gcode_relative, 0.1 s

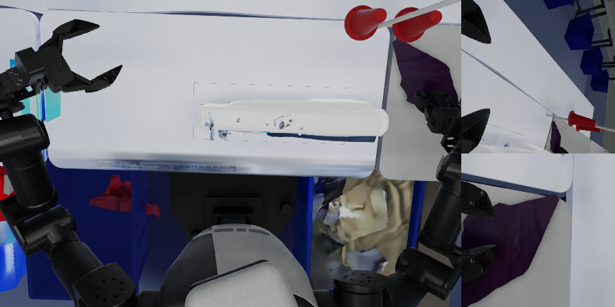R 404 -572 59, 51 0 -86, 1 -100 0, 39. L 518 271 318, 40 -75 -53, -88 -47 0, 91. Camera 446 9 1176, -20 0 -98, 0 -100 0

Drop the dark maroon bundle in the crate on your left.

T1 G91 G1 X-6.1 Y3.2 Z0.6 A0.0 B0.5 C6.2 S52.4
T2 G91 G1 X0.0 Y0.0 Z0.0 A0.0 B0.0 C0.0 S91.8
